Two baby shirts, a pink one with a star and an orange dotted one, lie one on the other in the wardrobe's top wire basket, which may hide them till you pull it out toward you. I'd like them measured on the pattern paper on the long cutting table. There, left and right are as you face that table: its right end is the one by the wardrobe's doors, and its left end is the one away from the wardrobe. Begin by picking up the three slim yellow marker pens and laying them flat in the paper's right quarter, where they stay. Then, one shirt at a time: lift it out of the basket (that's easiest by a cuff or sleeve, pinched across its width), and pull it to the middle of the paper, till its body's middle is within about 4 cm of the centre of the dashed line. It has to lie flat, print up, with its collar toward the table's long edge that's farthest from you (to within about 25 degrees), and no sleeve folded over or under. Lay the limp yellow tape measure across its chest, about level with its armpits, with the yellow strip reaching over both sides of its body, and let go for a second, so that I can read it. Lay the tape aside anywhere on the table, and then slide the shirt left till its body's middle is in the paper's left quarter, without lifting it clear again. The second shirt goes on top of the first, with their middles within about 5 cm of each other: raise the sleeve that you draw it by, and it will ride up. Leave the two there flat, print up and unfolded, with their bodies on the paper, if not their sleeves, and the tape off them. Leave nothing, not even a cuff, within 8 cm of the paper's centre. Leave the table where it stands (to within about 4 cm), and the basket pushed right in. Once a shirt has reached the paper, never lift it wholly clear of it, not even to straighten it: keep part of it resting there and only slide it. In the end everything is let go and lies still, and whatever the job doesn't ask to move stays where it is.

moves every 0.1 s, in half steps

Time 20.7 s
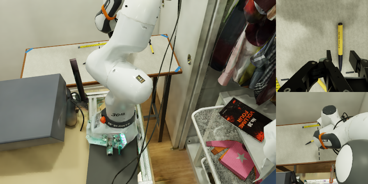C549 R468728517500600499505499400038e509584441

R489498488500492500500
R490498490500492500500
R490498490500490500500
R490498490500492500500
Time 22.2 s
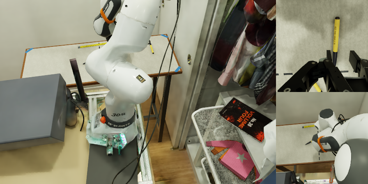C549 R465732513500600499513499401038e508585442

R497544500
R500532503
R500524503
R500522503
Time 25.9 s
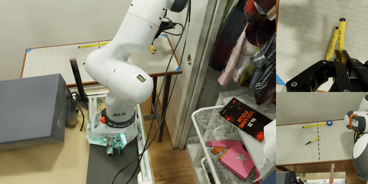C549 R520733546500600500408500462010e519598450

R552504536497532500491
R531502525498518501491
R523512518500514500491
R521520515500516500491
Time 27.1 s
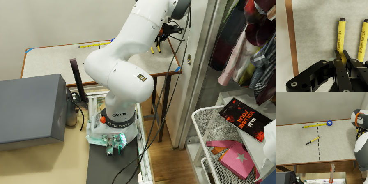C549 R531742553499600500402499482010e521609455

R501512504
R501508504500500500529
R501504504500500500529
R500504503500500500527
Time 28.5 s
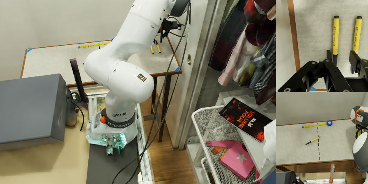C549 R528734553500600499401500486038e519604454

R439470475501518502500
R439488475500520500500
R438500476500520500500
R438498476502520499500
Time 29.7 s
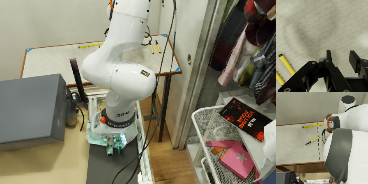C549 R488730538500600499405500530038e501589449

R442496475500520500500
R441496477500520500500
R439496478502520499500
R438496476502520499500
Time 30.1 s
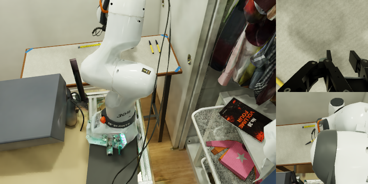C549 R475730533500600499410500544038e495586448

R441496477500520500500
R443496477500522500500
R441496477500520500500
R438496476502520499500
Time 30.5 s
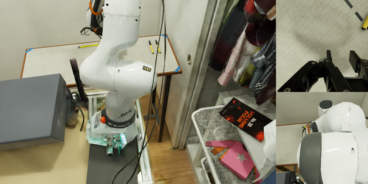C549 R462729529500600499418500558038e488584446

R439496478500520500500
R441496477500520500500
R441496477500520500500
R443496477502520499500
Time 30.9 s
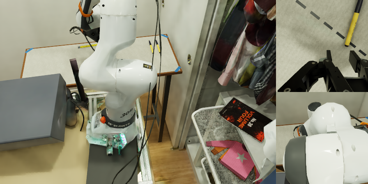C549 R449728524500600499428501569038e482583445

R465498486502512499500
R473498490501510502500
R476498491501512502500
R467498485500510500500
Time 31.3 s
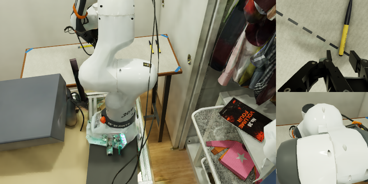C549 R442728521500600500434500575038e479582444

R472496489500508500500
R484496495500506500500
R489498496500506500500
R485498493
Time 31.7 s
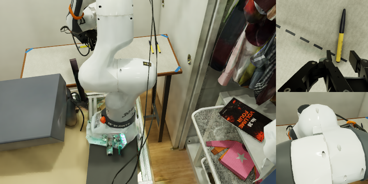C549 R437728520500600500438500578038e477582444

R485498493500504500500
R489498496500506500500
R488498494
R488498494500504500500
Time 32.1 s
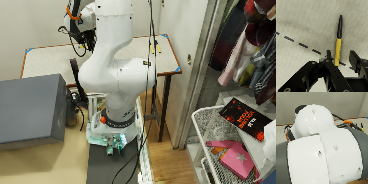C549 R435728519500600500440500580038e475582443

R495498496
hold
hold
hold
hold
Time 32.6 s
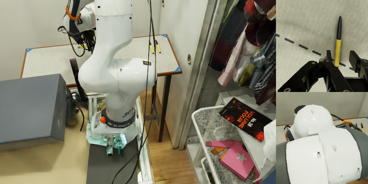C549 R434728518500600500441500581038e475582443

hold
hold
R498518504
R496536508
R493548510500502500500
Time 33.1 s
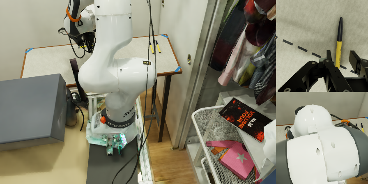C549 R434732519499600499441500581038e474584445

R496544511
R496530508
R498522507
R499520506
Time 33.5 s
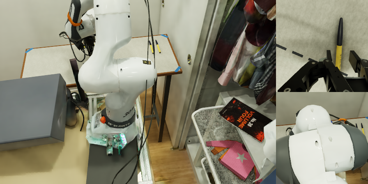C549 R433738520500600499441501581038e473588449

R501518504
R500518503
R497518502
R498518504
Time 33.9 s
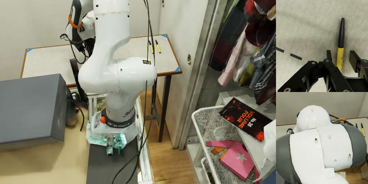C549 R434741519500600499441501581038e472590451

R498516504
R500508503502502499462
R498504504502500499462
R498502501500500500465
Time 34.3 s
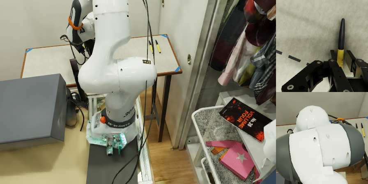C549 R433743520500600500442500581019e471591452

R500500503500500500476
R501502502500500500486
R498502501500500500490
R498502501500500500491
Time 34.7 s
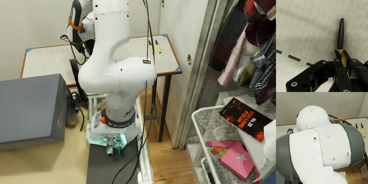C549 R433743520500600500442500581010e472591452

R498500501500500500491
R501478502500492500491
R504456502500484500491
R529442509500474500491
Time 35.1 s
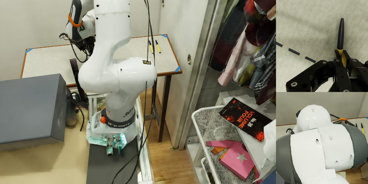C549 R434737521500600500435500576010e474589450

R546446511500468500491
R560472518498472501491
R561490519498474501491
R558500522500476500491
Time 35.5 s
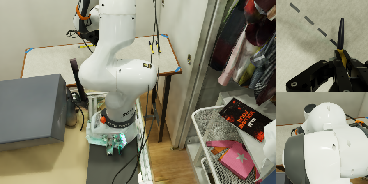C549 R447732525500600500420500560010e482585448

R558502525500478500491
R557502523500478500491
R559502523498478501491
R561500522500478503491
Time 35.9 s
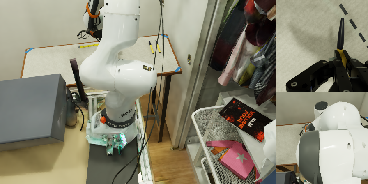C549 R459732530500600499411500546010e488587449

R559500523501478502491
R559502523500476500491
R558502525500476500491
R559502526498478501491
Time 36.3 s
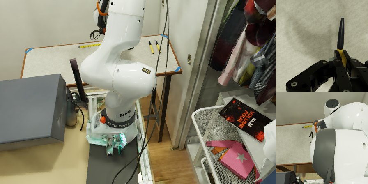C549 R473733535500600500405500530010e495589450

R561500525500478500491
R557502523500478500491
R557502523500478500491
R559502523498478501491
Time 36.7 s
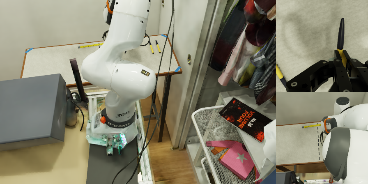C549 R485733540500600500401500514010e502591451

R562500527498478501491
R558500525500476500491
R558502525500476500491
R558504522500478500491
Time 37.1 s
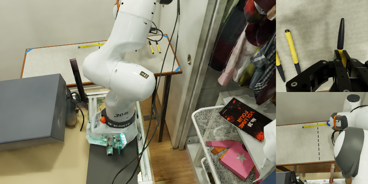C549 R499733545500600500400500497010e508595452

R558502525498478501491
R533500515498486501491
R521512512501490502491
R517520510501490502491
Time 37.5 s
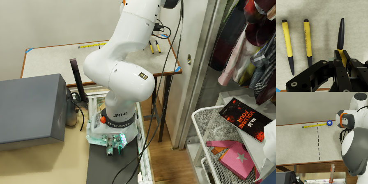C549 R506735548500600499401500486010e512599453

R526526511500490500491
R523516511500492500491
R506512505
R500514500
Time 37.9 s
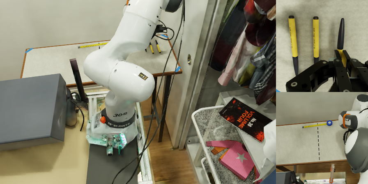C549 R509739549499600499402499482010e514602455

R501518502
R502516503
R502512503
R501512502
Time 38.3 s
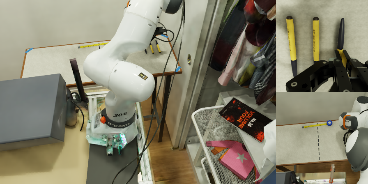C549 R510742549499600499402499482010e515604456

R501512502
R501508502500500500529
R501502502500500500529
R501502502500500500527
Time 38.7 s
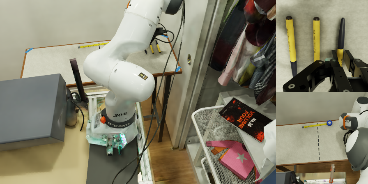C549 R510743550499600499402499482024e515605456

R500502500500500500518
R500500500502500499508
hold
hold
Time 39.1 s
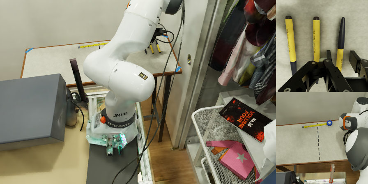C549 R510743550499600500402499482038e515605456

hold
hold
hold
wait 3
R500476500
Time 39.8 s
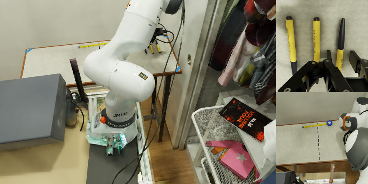C549 R510743550500600500402500482038e515604456

R502452499
R506432478498504501500
R512432459497508502500
R522458442498512501500
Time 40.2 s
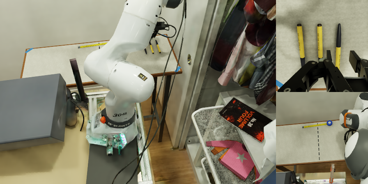C549 R513730545500600499401500487038e514595449

R522480439500516500500
R520496436501516502500
R524498438501516502500
R525494437501516502500
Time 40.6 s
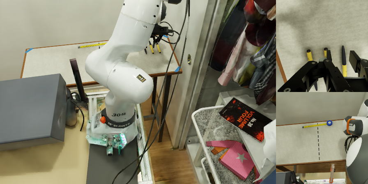C549 R518728531500600499400500499038e514587441

R524494438501516502500
R521496437500516500500
R525496439500516500500
R522496439501514502500
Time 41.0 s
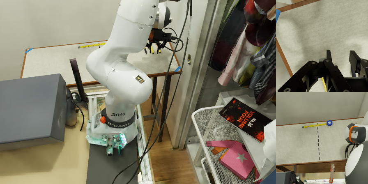C549 R524727518500600499401500511038e513581434

R524496438501514502500
R525494437500516500500
R522494439500516500500
R522496439501514502500
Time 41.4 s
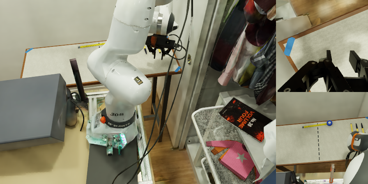C549 R529726505500600499403500523038e512576427

R525498439501514502500
R527498438500516500500
R525496439500516500500
R522496439500514500500
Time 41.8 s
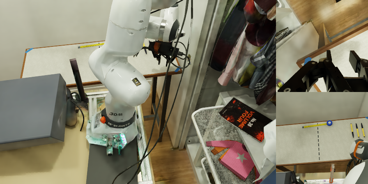C549 R535726492500600499406500535038e511573421

R524498438501514502500
R525498439501516502500
R525498439500516500500
R523498441500514500500
